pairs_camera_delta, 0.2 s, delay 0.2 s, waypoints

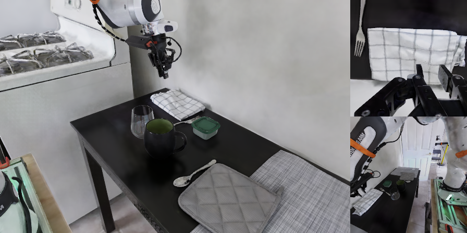R -49 -174 935, 16 83 54, -63 -34 70, 30. Camera 507, 2 -84 -54

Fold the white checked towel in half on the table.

position x=+6 y=-5 z=+18 rotation rx=-0.8 ry=+2.0 rz=-1.3 grip=+1
